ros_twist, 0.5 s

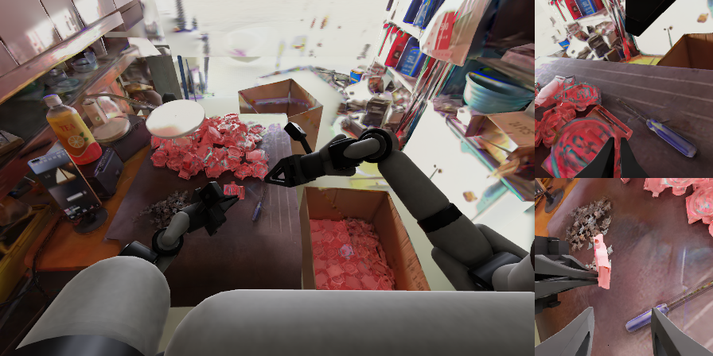R 473 43 501, 15 83 -54, 66 -49 -57, 37. L 444 139 452, 65 -72 -23, -75 -56 -36, 4. Base. Camera 62 57 928, 69 0 -72, 1 -100 1

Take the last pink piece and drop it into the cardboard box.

right_twist: {linear: {x: -0.004, y: 0.028, z: 0.009}, angular: {x: 0.06, y: 0.02, z: 0.05}}
right_gripper: {position: 0.038}
left_twist: {linear: {x: -0.012, y: -0.027, z: 0.001}, angular: {x: 0.01, y: -0.06, z: -0.11}}
left_gripper: {position: 0.000}
cmd_vel: {linear: {x: 0.000, y: 0.000}, angular: {z: 0.000}}
